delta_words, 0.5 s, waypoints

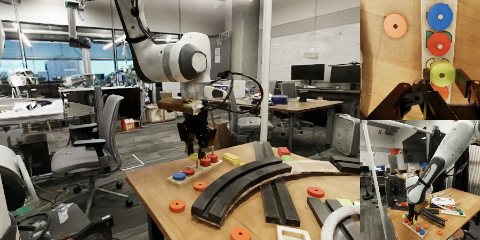R 42 241 633, -2 100 -2, -71 0 70, 36. Camera 305, -1 21 98, 100 2 0

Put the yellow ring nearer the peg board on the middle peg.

R right 4 down 2 away 2 tipaway 1 ccw 1 tipright 2 close 35
